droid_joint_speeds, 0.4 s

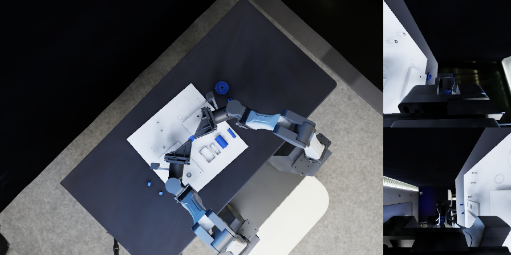R joints 15 125 61 61 -48 90, 431 28 137, 46 89 -3, -3 -2 -100, 46. L joints -3 119 53 64 52 -90, 436 65 147, 57 -82 -2, 3 -1 100, 10. Camera 402 99 1428, 5 -6 -100, -75 -66 0

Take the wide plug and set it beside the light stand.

[-0.01, -0.65, -0.28, -0.64, 0.17, -0.54, 0.38, 0.25, -0.50, 0.04, -0.87, 0.16, 0.61, 1.00]
